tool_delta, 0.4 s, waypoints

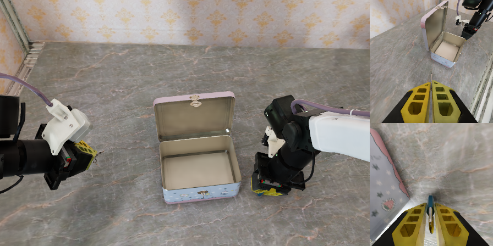R 162 676 342, -26 96 0, 96 26 -10, 11. L -189 528 345, 63 62 46, 59 0 -81, 0. Camera 697, -1 78 62, 100 2 0

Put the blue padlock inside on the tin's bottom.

R500496500478502501498 L500500500500500500499
